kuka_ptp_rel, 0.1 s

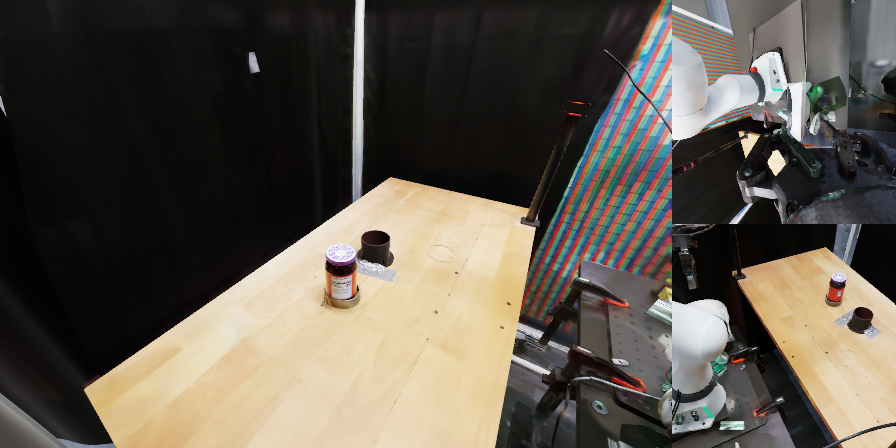R joints 48 -18 30 -141 3 90 78, 66 267 261, -9 -57 -82, 8 82 -57, 65. Camera 351 655 486, 56 -65 -52, -77 -64 -1

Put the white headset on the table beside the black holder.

PTP_REL {A1 -0.11, A2 0.01, A3 0.13, A4 -0.06, A5 -0.01, A6 0.12, A7 0.01}
